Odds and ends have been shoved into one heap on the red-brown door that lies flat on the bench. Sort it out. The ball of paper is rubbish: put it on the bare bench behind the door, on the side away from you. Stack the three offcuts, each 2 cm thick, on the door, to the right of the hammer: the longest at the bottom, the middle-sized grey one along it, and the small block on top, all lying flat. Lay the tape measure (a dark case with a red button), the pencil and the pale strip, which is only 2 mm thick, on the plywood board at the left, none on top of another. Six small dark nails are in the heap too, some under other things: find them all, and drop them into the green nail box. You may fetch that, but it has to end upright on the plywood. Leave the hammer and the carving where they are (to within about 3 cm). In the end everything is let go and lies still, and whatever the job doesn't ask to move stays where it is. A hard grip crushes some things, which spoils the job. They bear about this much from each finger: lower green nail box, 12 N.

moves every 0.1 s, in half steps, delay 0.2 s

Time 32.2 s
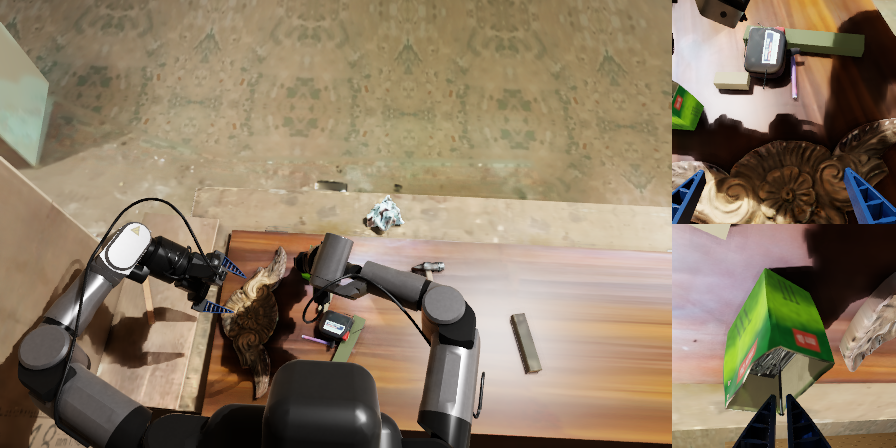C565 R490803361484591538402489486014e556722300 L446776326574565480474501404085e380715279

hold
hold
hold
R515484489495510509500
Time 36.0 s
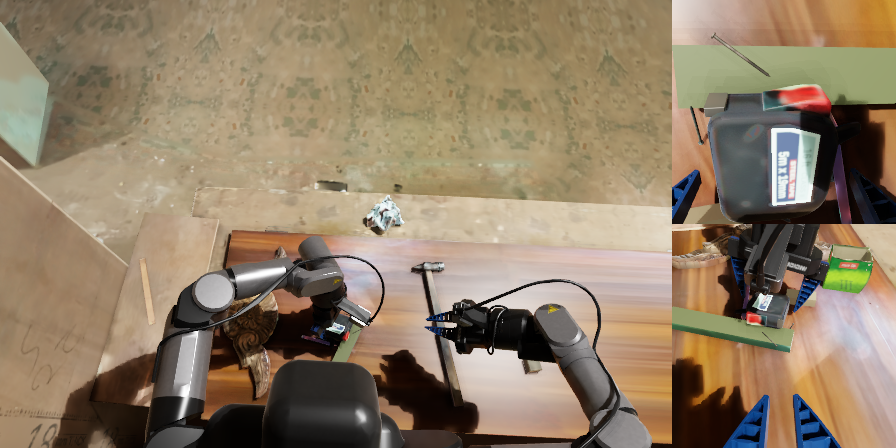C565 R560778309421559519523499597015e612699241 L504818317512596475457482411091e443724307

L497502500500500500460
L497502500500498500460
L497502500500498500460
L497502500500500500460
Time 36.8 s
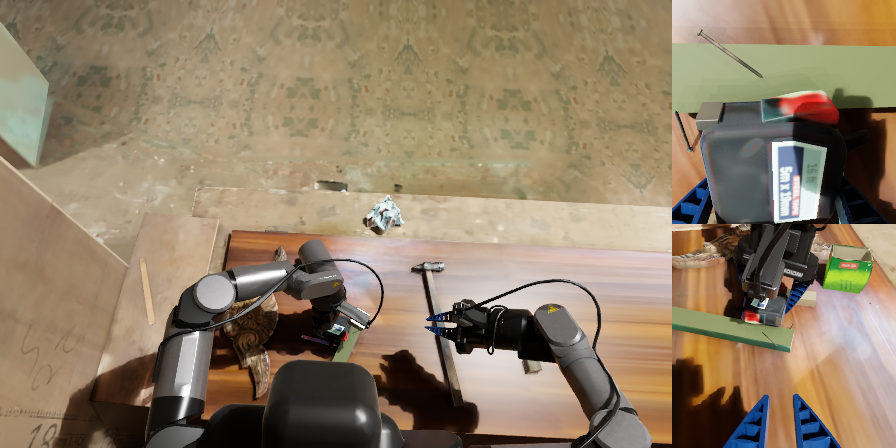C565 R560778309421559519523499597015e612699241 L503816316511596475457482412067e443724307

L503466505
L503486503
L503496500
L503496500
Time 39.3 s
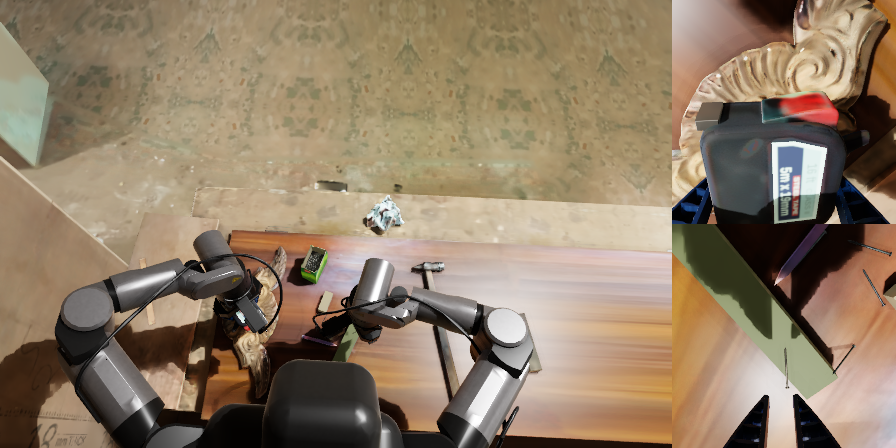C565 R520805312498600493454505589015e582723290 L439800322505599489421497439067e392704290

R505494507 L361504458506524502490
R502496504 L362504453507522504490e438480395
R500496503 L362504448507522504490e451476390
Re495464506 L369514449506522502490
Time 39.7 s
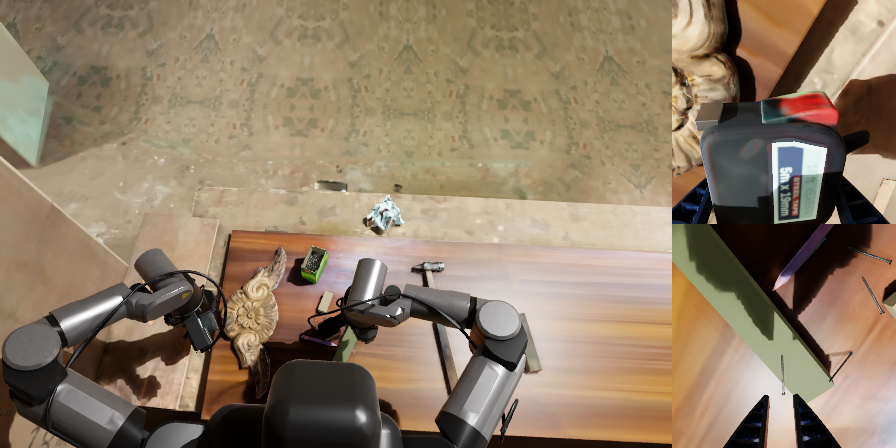C565 R521805313499600494455505589015e579719292 L411800315502600495410500456067e378699272

Re493458508 L375526451506520502490
R505496507 L407558461506512502490
L436584470503506503490
L470596479
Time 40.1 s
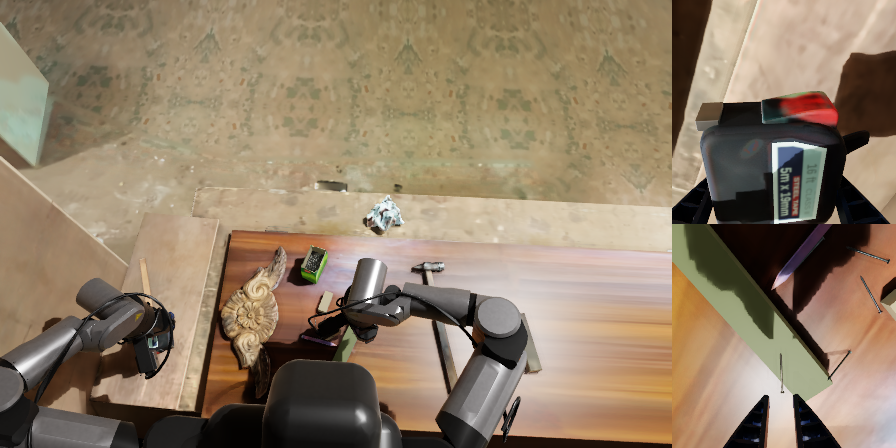C565 R521805313499600494454504589015e579716293 L388806307501600501405501469067e372696258

Re493470505 L488598487
Re493468505 L499576492
R505498504 L499552492
L498528496
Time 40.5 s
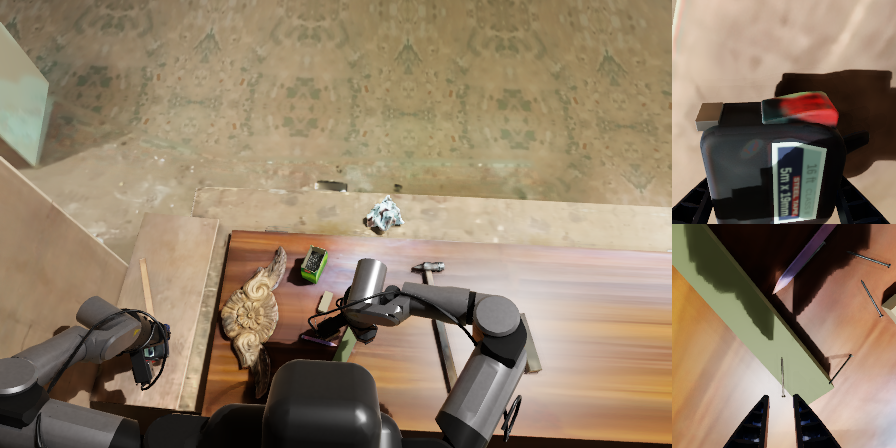C565 R521805313499600494454505589015e578714293 L384823305500600501404501471067e372702261

L498512493
L497506495497500500514
Re495480503 L497506495497500500514
Re496482502 L500504494499500502513
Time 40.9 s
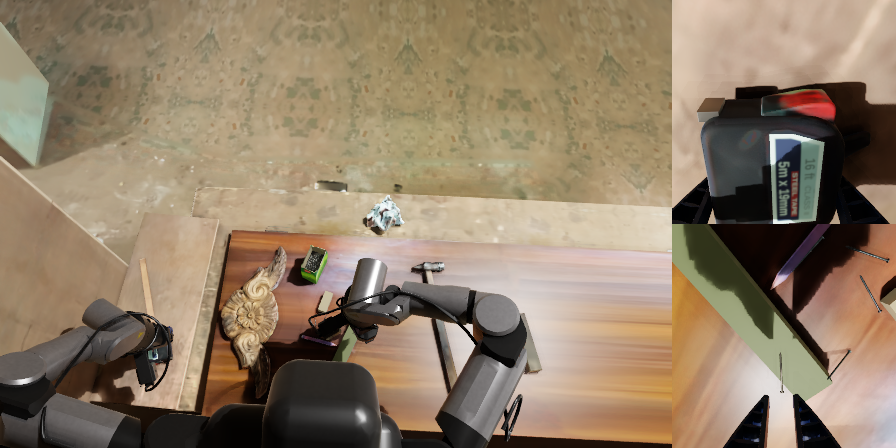C565 R521805313498600494455505589015e578712294 L384826305500600501404501471067e372705263

L500504494
L500502494
L498502499
hold
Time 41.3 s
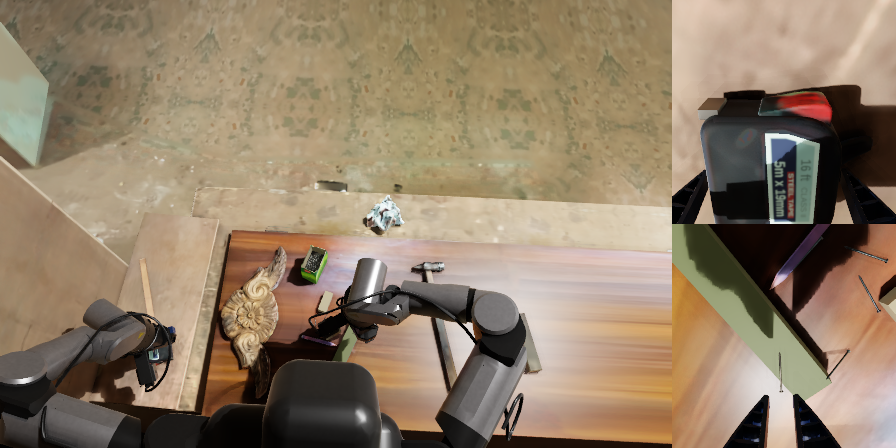C565 R521805313498600494455504589015e577710294 L384826304500600501404500471080e372705263

hold
hold
hold
hold
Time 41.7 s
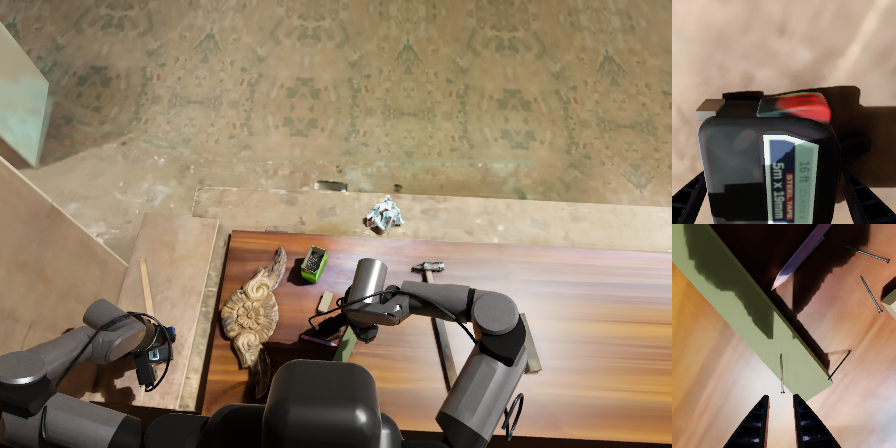C565 R521805313498600494455505589015e577711294 L384827304500600500404500471080e372704263

hold
R500522500499498502500 L500474500
R500542500 L501448498
R502558494 L502410510501498498500
R499562492 L506386511
R499546492 L540390533498482485495
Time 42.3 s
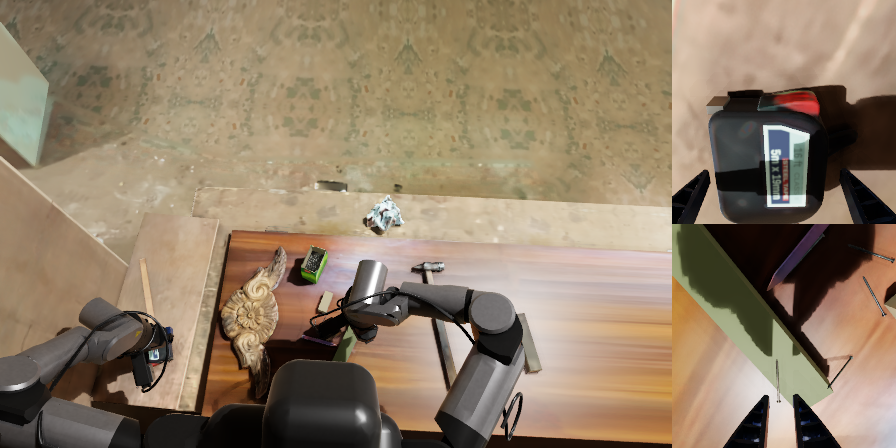C565 R521811313498600494454504589015e577713294 L384817303500600498404500471080e372700260

R501528493 L575408548488464471495
R501512498500500500495 L596426561484456464494
R500506497500498500495 L607440563482454463494
R500506497500498500495 L611446555476454463494
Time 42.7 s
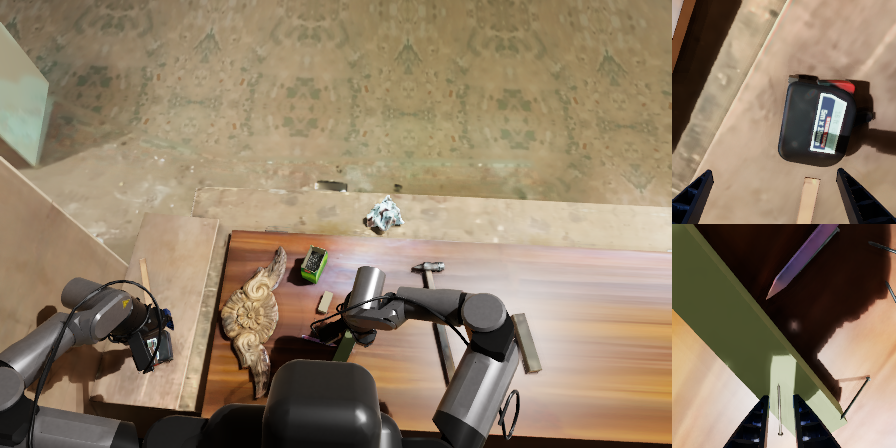C565 R521817312498600494454504589014e576717295 L397798309519598491415512449074e373696260

R500506500500500500495 L612448551472454465494
R500506500500500500495 L615448548469454465494
R501502498500500500495 L617446542467456465494e522542551
R501500498 L614448537464460465494e521544545
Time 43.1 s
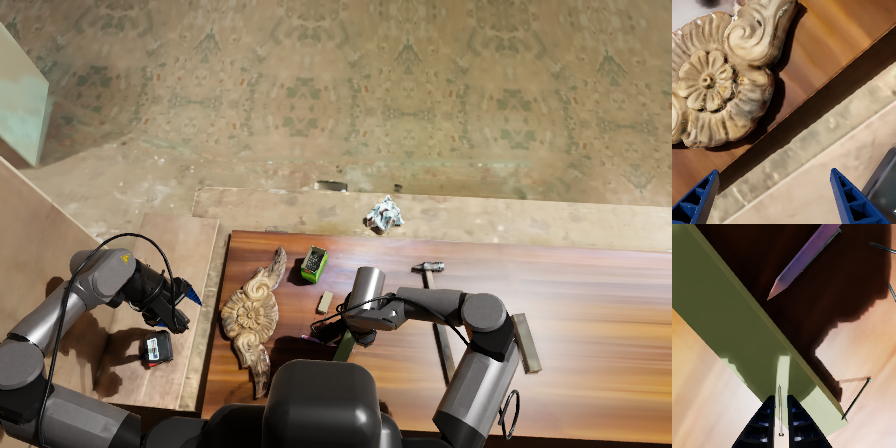C565 R521817312498600494454504588003e576717295 L421788319548586483442516420066e376702271

L612452530464460465494
R500482500 L585464524471470475494
R500466500 L562474517479480481494
R499452504 L532486509489490491494
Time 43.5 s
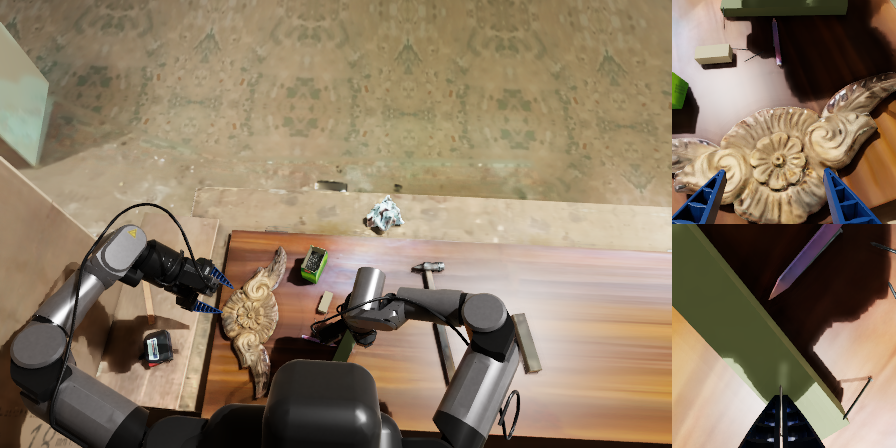C565 R521816312498600493454505588001e576716294 L442778325570568480469504405058e380708279

R500448503 L509494505498496496494
R499468504 L500498503501498498494
R497488503 L499498502500500500494
L499496502500500500494
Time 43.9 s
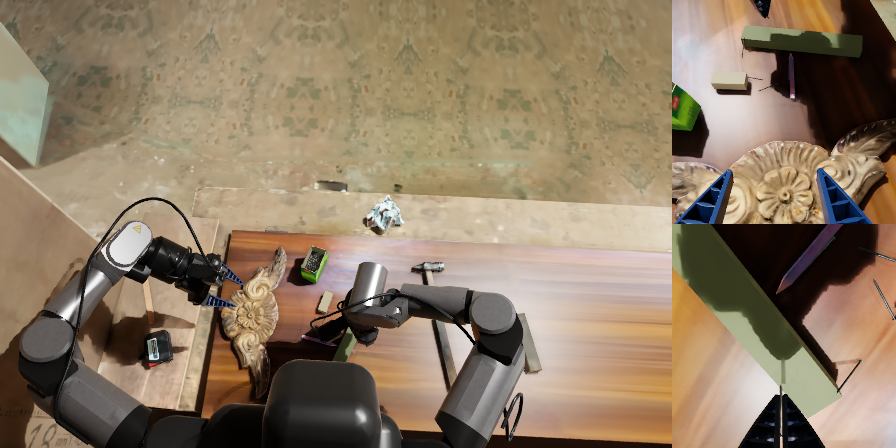C565 R521808312498600494454504589001e577712294 L447777326574564480474500404049e381710281

L500496503502500501494
L500498503503500500494
L499498502501500498494
L499500502500500500494
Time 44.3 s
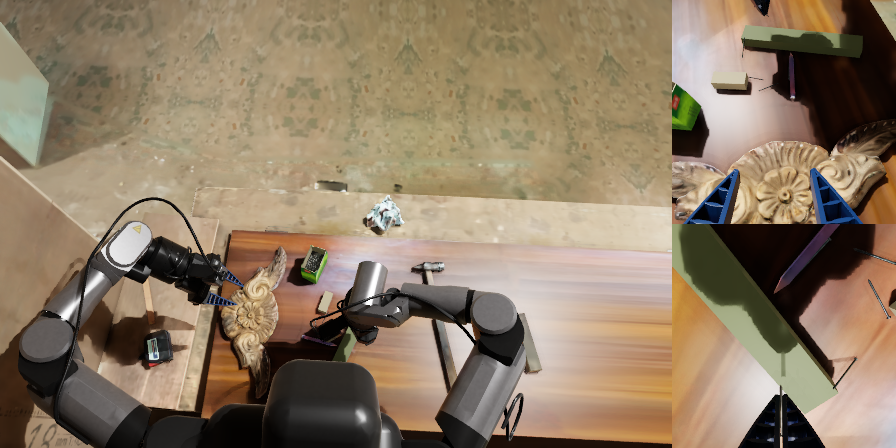C565 R521808312498600494454504589001e577712294 L446777326574564480473501404041e381710281

L500500500500500500494
L501500498500500500494
L501500498500500500494
L499500502500500500494
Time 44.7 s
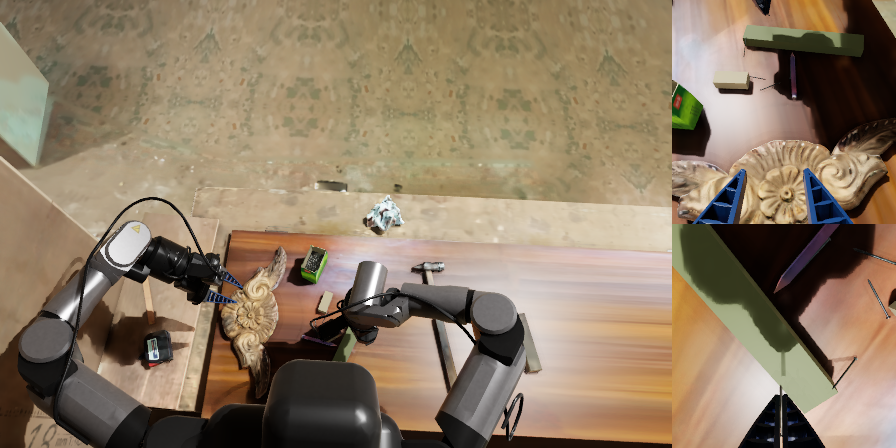C565 R521808312498600494454504589001e577712294 L446777326574564480473501404033e381710281

L499500502500500500494
hold
hold
hold
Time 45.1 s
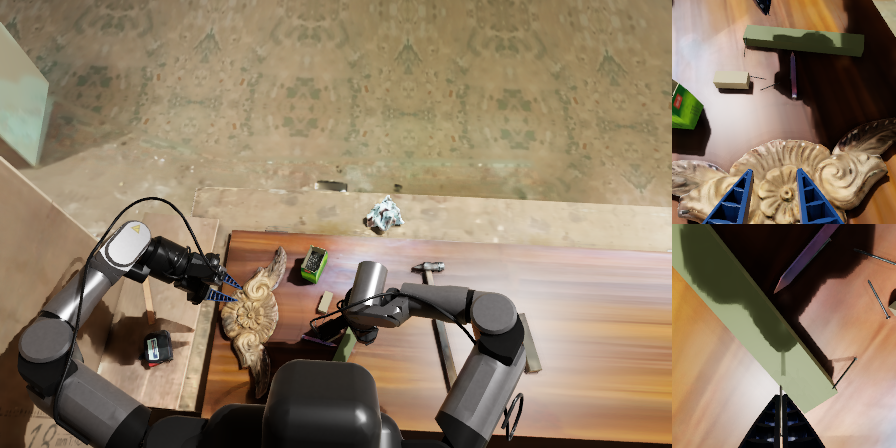C565 R521807312498600494454504588001e577712294 L446777326574564480474501404026e381710281

hold
R488486519506498502500
R476470540510496504500
R447476581522492506500
R428488609530490508500
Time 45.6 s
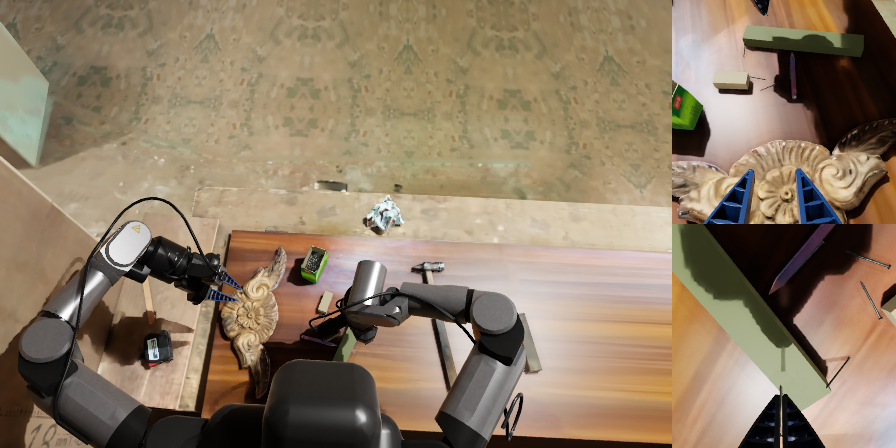C565 R518805315497600497452501588001e575711295 L446777326574564480474501404025e381710281

R420496618533490511500
R421498620532490509500
R422500618533490508500
R421500617533490508500e437540514
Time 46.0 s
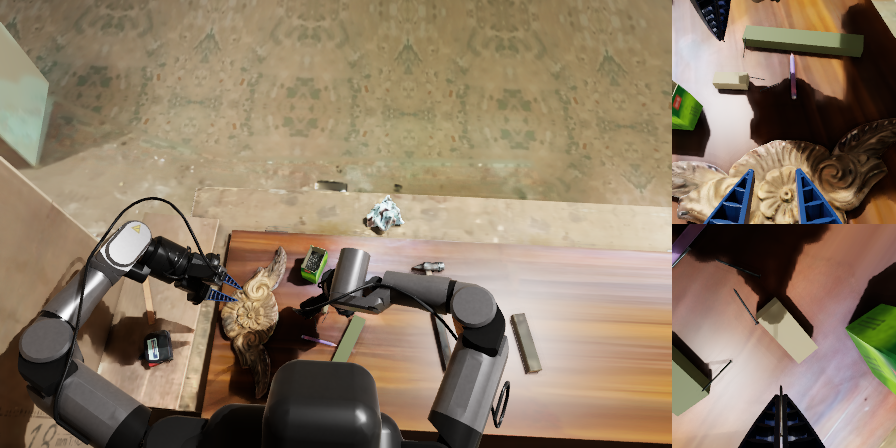C565 R503803339490598519447478582001e566713299 L446777326574564480473501404025e381710281

R440508589524492506500e448540508
R457518561516496503500
R482514529507498501500
R496510507
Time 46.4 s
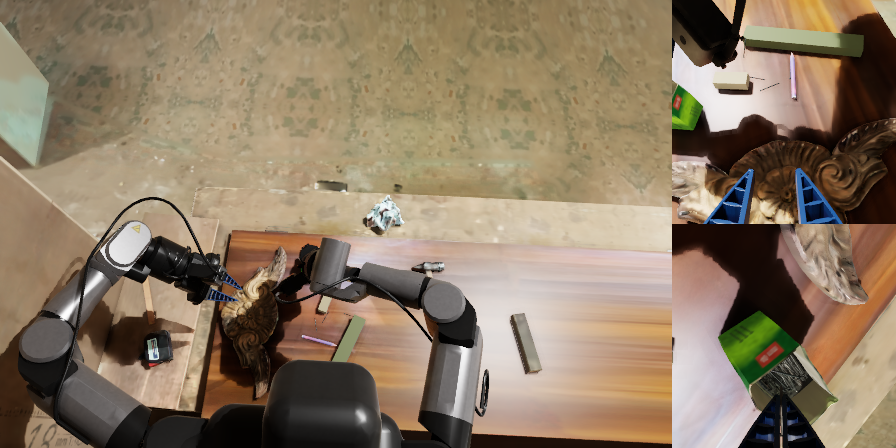C565 R490804359484592537443461573001e556718301 L446777326574564480473501404025e381710281

R504508501500500500515
R503506500500500500515
R503506500500500500510
R503504500
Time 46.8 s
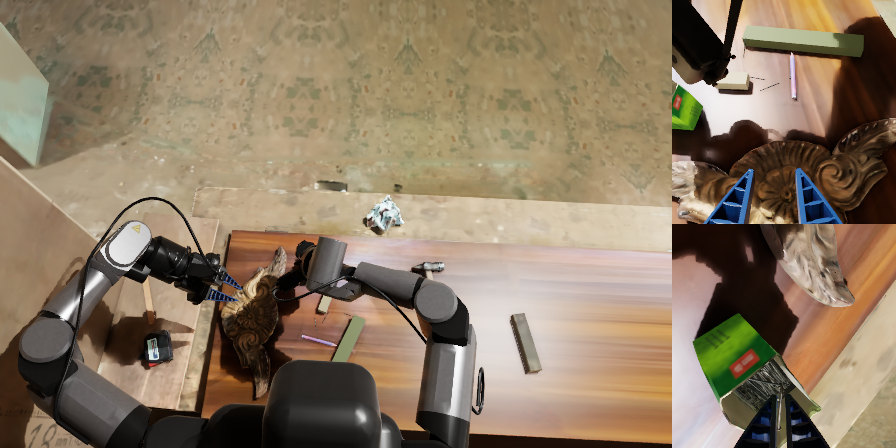C565 R489805360484591537443460572014e554719301 L446777326574564480473501404025e381710281

R503504500
R503504500
hold
hold
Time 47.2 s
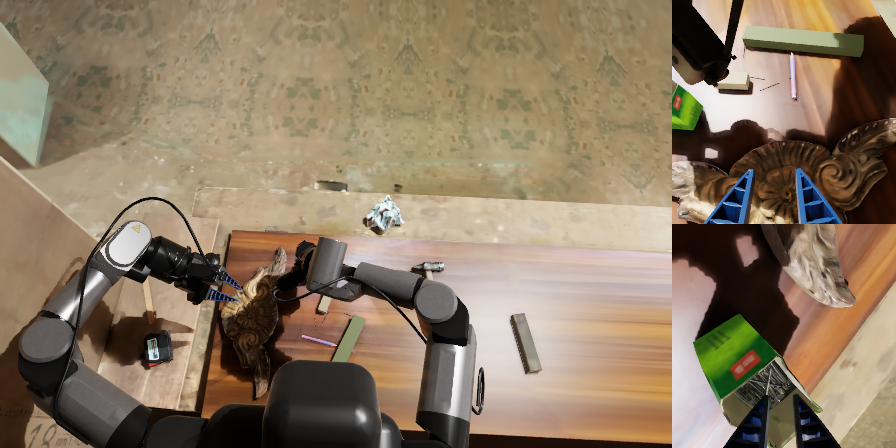C565 R489805359484591537443460572015e554720301 L446777326574564480473501404025e381710281

hold
hold
R515480492496504505537
R527462481495508509537
R561452461490516523524 L519512493502500510500
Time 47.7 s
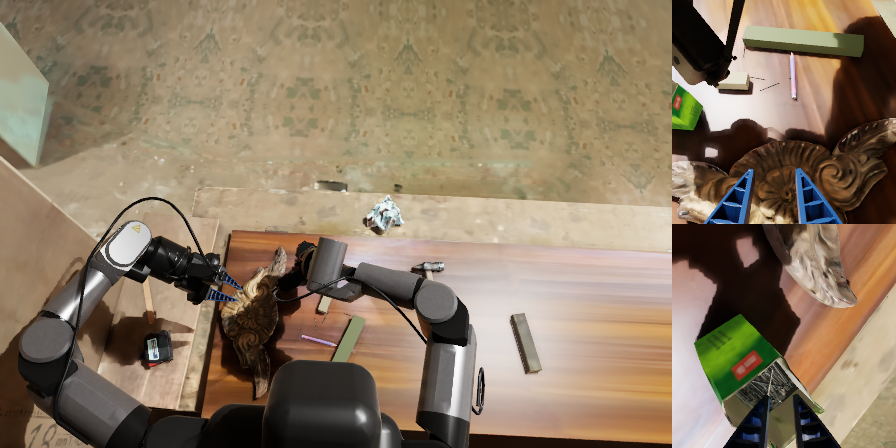C565 R490804358483592536444461573028e559719300 L446777326574564480473501404025e381709281

R584454438485520535505 L537524485504500520500
R608464432483524538500 L562540472508502534500
R606468425481526539500 L577552467510502543500
R609470425478526540500e633494385 L594554460511506545500
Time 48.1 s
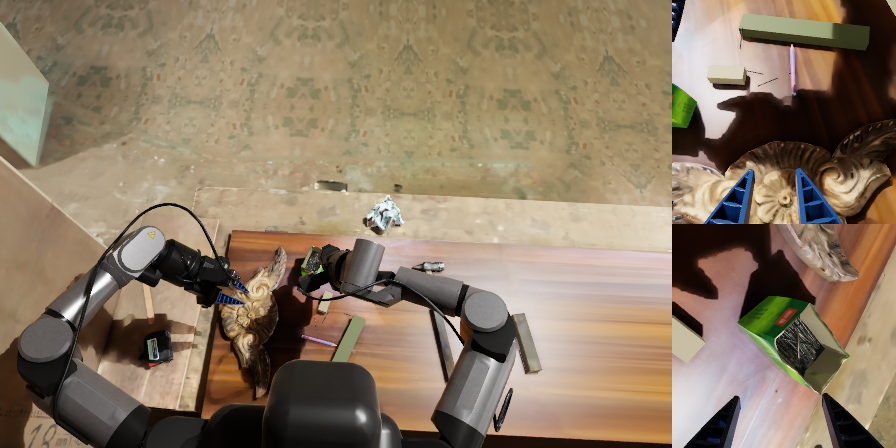C565 R505795348467589531464458583052e580715290 L453782324564575483476499403025e384707283

R609470425478524540500e614490374 L597556460511506547500
R609470428477526538500 L598556458513506549500
R612472428475526537500 L597556460513508549500e639508590
R612472431474524536500 L593556462510508546500e659522579
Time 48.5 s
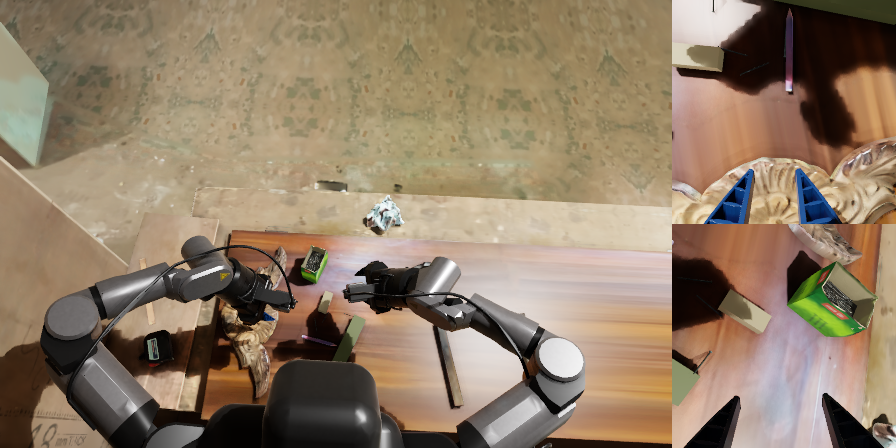C565 R526788332447581524491466594052e603711268 L472795316533594489477496403025e399705295

R616474429471524536500 L593558464510506543500
R613474432471524536500 L564550476509504532500
R610476432471524533500 L540542485506504521500
R587482446476518524500 L514522496502502510500
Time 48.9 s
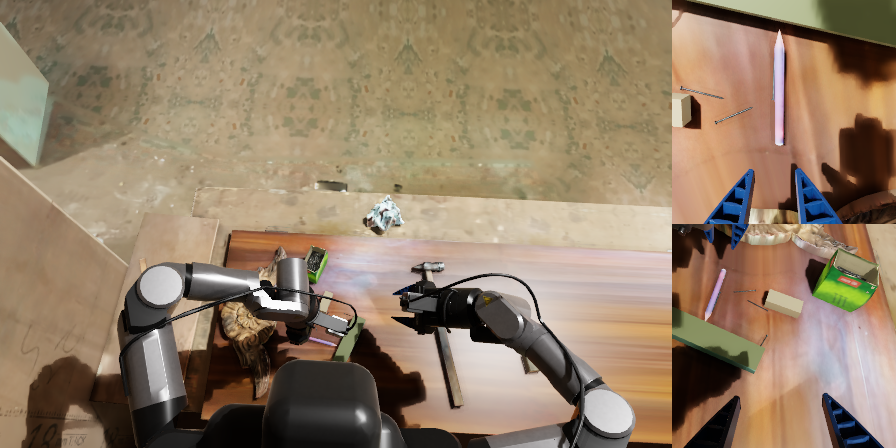C565 R547781317428567519513485598052e612703249 L489806309504600494475495403025e426708307

R564488461483512517500 L507506498
R531496480492506509500
R512502495
hold
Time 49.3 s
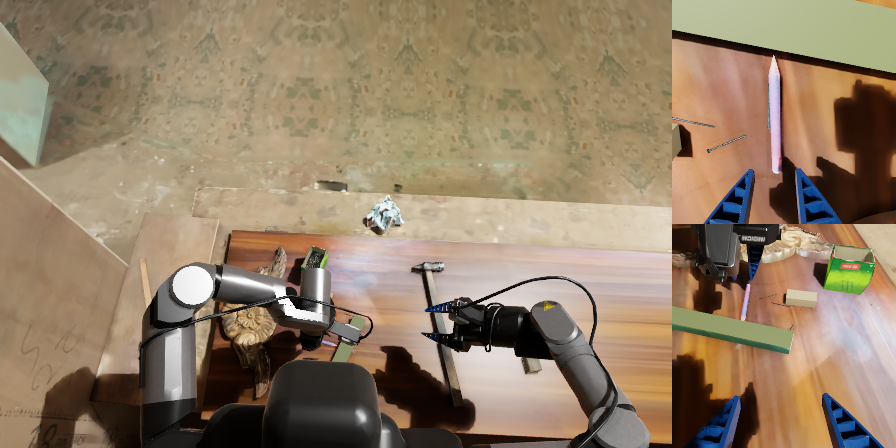C565 R560778309422560518523500597052e612699242 L491809308499600495474495404025e435710308

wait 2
L496520502
L490542502
L491558495
L495562493
